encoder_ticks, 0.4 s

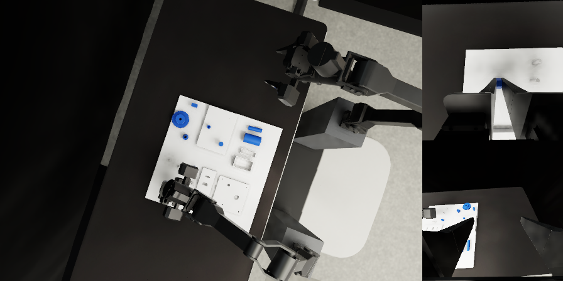R joints 1 68 74 -46 -1 1, 344 -244 288, 76 2 -65, 1 -100 -2, 86. L joints -8 119 79 -18 -6 -9, 498 196 33, 53 3 -85, 4 -100 -1, 7. Camera 414 40 1196, 2 -4 -100, -93 -38 0
2056,2827,2887,1529,2038,2057,86,1955,3404,2951,1839,1979,1946,7

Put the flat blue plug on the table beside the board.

2056,2827,2887,1529,2038,2057,86,1978,3374,2978,1784,1989,1962,0
